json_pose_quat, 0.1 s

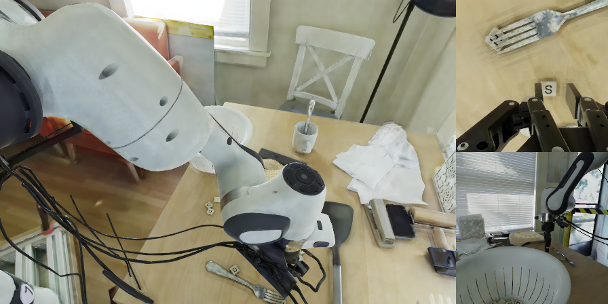R 556 -175 31, 0 1 -100, -22 98 1, 30. Camera 328 -348 688, 35 63 -70, 87 -50 -2
{"arm": {"position": [0.556, -0.175, 0.031], "rotation": [0.000, 0.111, -0.994, -0.003], "gripper": 0.030}}

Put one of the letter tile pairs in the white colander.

{"arm": {"position": [0.560, -0.177, 0.017], "rotation": [0.001, 0.110, -0.994, -0.002]}}
